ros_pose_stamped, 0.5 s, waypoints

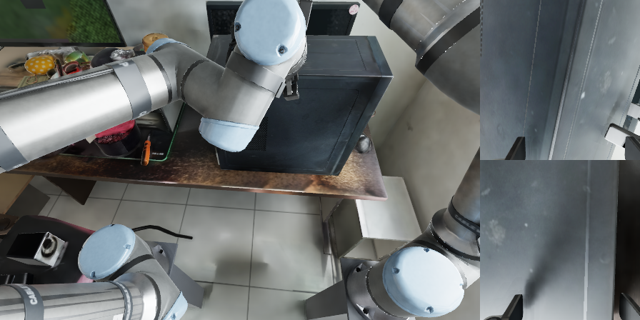R 501 -62 403, -30 10 -95, 95 3 -30, 88. L 390 -54 418, 75 -17 -64, 67 19 72, 88. Camera -111 -1 748, 57 9 -82, 10 -99 -4
right_pose: {position: {x: 0.5009, y: -0.0624, z: 0.4029}, orientation: {x: -0.691, y: -0.704, z: 0.071, w: 0.146}}
right_gripper: {position: 0.0876}
left_pose: {position: {x: 0.3904, y: -0.0536, z: 0.4176}, orientation: {x: 0.604, y: 0.676, z: 0.202, w: 0.371}}
left_gripper: {position: 0.0876}

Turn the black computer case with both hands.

right_pose: {position: {x: 0.4960, y: -0.0634, z: 0.4045}, orientation: {x: -0.692, y: -0.704, z: 0.072, w: 0.145}}
left_pose: {position: {x: 0.3960, y: -0.0535, z: 0.4175}, orientation: {x: 0.604, y: 0.676, z: 0.202, w: 0.371}}
